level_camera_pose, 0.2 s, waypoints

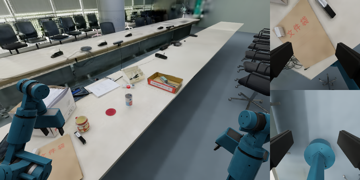R 425 593 320, 0 97 24, 71 17 -68, 72. L -419 571 420, -1 100 3, 100 1 2, 72. Base. Camera 797, 0 58 82, 100 0 0
R606648330500597524571517432072 L395643355499600503600501502072 B500500500

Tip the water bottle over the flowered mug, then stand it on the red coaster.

R606648330500597524572517432072 B509495500
